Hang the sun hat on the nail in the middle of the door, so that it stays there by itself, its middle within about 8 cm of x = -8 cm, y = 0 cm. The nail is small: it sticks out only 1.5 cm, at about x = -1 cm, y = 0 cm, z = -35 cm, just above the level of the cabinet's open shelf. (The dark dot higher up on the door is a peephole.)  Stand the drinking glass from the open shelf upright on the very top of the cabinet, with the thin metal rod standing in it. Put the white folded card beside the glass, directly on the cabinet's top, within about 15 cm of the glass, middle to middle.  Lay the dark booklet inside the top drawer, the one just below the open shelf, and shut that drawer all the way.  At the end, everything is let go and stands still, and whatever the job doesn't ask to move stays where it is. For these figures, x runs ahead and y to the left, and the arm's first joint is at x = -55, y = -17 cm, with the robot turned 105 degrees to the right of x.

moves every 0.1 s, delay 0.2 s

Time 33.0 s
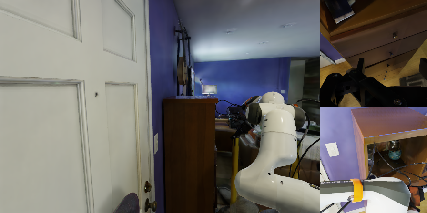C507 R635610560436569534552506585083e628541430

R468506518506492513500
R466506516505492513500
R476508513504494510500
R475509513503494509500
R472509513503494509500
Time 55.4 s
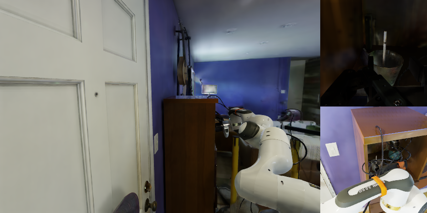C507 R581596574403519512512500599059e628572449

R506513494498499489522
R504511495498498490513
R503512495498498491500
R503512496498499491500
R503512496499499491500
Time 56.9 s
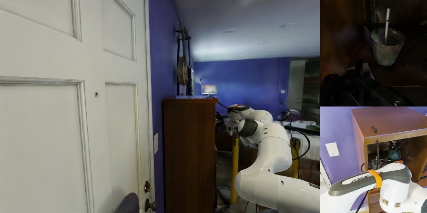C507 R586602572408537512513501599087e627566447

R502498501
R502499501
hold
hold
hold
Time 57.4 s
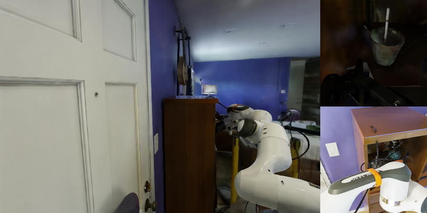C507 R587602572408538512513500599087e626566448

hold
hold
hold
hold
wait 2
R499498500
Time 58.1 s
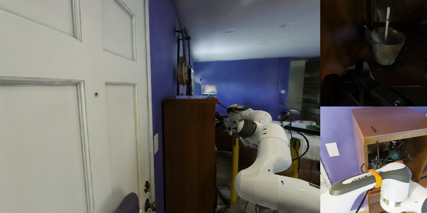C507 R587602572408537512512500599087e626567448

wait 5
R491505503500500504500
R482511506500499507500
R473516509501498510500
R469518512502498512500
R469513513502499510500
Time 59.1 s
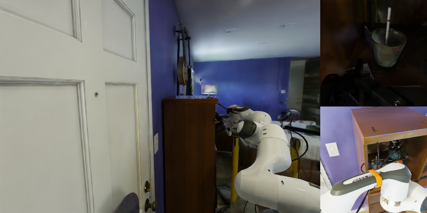C507 R583604572407535510511501599087e625570449

R473506512503500508500
R483499511504501506500
R486494510504501504500
R488492510504502503500
R487494510504502503500
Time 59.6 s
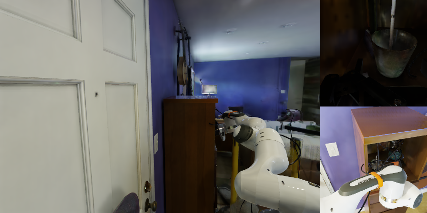C507 R573609574404529506507503600087e622576452

R489495509503503503500
R490497510503503503500
R490497509503503503500
R490498509503503503500
R489498509503503503500
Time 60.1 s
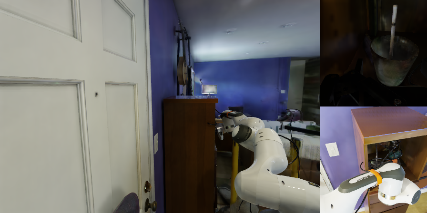C507 R570608574404528506507502600087e621576453

R488498508502503502500
R491499508502503502500
R494499507502503502500
R496499507502503503500
R498499507502504503500
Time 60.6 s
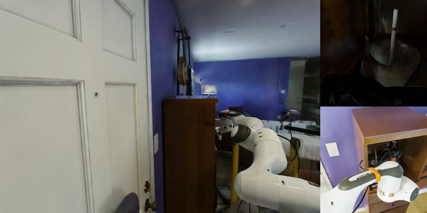C507 R567608575404528506506502600087e620576453

R498499507502504503500
R498499506502503502500
R499499503502502502460
R500498501502501501460
R500498500501501500460
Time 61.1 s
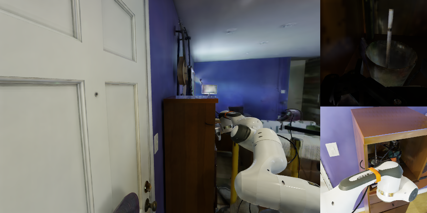C507 R566608576404527508509501600085e620576453

R501498498501500500460
R501498498500500499460
R501498498500500499460
R501498498500500499460
R501498499
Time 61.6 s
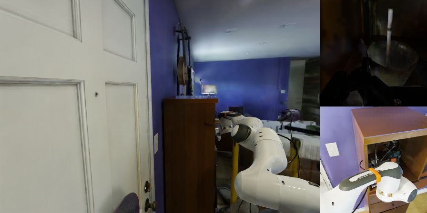C507 R566608577404526509510500600073e620575453

R500498499
hold
hold
hold
hold
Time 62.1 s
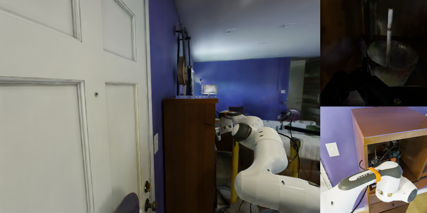C507 R566608576404526509510500600073e621574452

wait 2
R504488500
R508476500
R521471504500503500490
R533469508499506501490
R542472511498508501490
R534481509498506502490
R533484512498508502490
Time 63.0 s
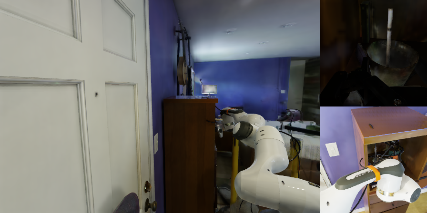C507 R572601578405527513513498599073e622571451

R531484516497510502490
R534482520497513502490
R527484516498510501490
R529483516498511501490
R531482518498513501490
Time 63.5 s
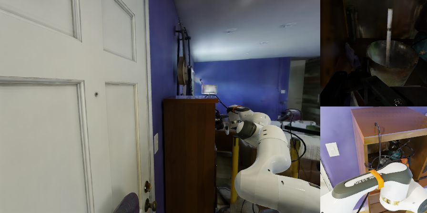C507 R586595583407526525525498597073e626570449

R535480521498516502490
R527484515497512502490
R527483513497512502490
R529482514497514502490
R533480516497516502490
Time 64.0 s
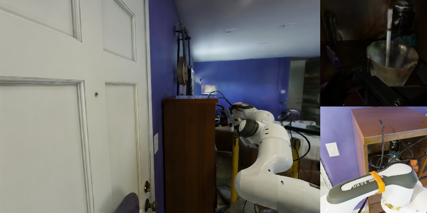C507 R598589589412526540540497591073e628566447

R541474517497520502490
R546468518497522502490
R549463517497524502490
R548459515497525502490
R545456512498526502490
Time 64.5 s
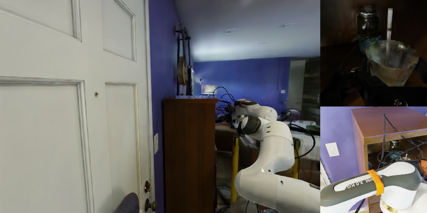C507 R614580597424526560561498579073e629561444

R542454509498526502490
R539450504497525502490
R536446500497525503490
R531439494498525503490
R525435490498524503490
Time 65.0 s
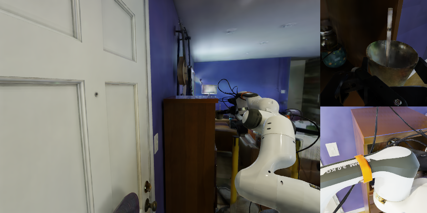C507 R634563603449525582584497554073e627550438

R514432484498521503490
R507431479498519503490
R498434473498515502490
R491436469497513501490
R482440466497509501490
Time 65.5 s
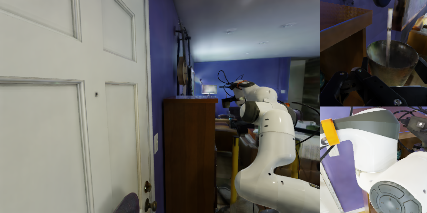C507 R645533597476524594597498525073e620537429

R474443464497506502490
R465447463497502502490
R458451464497499501490
R448458466497494501490
R439465469496490501490
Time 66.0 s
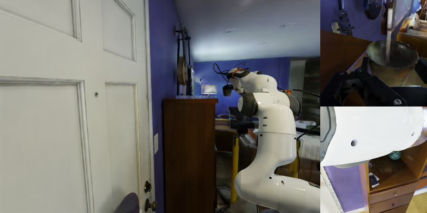C507 R640511585484523596599499517073e612526418

R437479478496486501490
R438489488496485501490
R439497496497484502490
R454501501498487502490
R457508510498487502490
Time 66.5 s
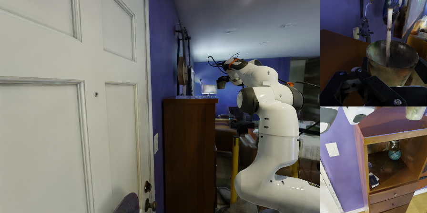C507 R622498574474525593596498527073e606520409

R457514517499486501490
R455517522500484501490
R461514523501486501490
R470513524501488502490
R477511523502490502490
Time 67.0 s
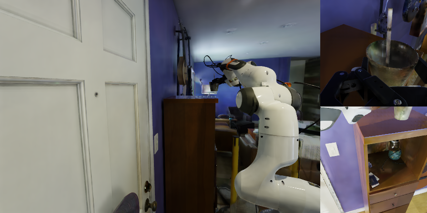C507 R609503576463528588592499539073e606521410

R480509521502491502490
R481507520502492502490
R482504518502492502490
R482501516502493503490
R483499515503493503490
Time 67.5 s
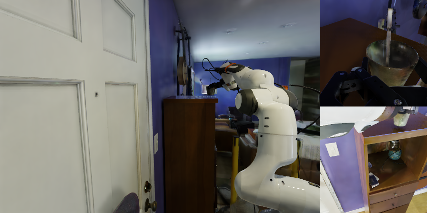C507 R605511580458529586590499544073e607523414

R483498515503493503490
R484499515503493502490
R484499515502493502490
R485499514502494502490e500511519
R486499513502494502490e500510518
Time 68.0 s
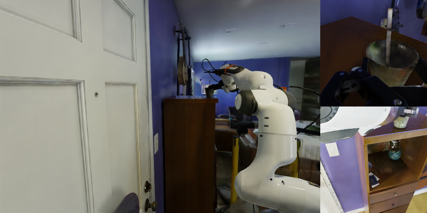C507 R603513582456528585589499546073e607524416

R486499512501494502490
R486499511501494501490
R486499510501494501490
R486499510501495502490
R489499510501496501490
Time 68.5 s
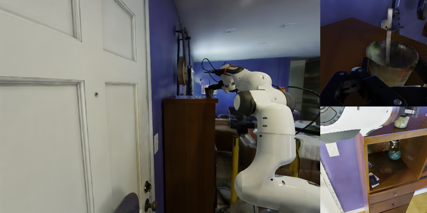C507 R602513583455527585588499547073e607524417

R493498508501497501490
R497498505
R500498502
R502498500
R502498498
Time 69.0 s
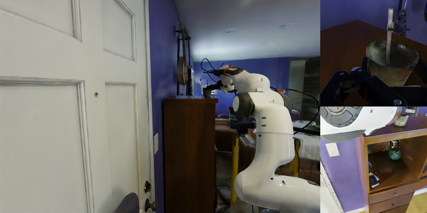C507 R599513586450526583586501551072e607526420

R502498498
R502498498
R502498498
R502498498
R502498498
R501498498
R501498498
R500498498
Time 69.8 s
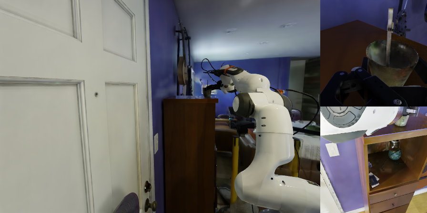C507 R599513586450526583586501551072e608527421

R500498498
R500498498500501499515
R500498498500501499515
R500499498500501499515
R501500499500501500508
R501503500
R501506501
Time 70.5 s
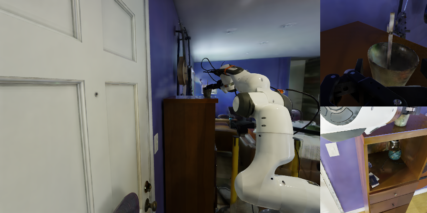C507 R599511585450525583586500551087e607527420

R501506501
R500504500
hold
hold
hold
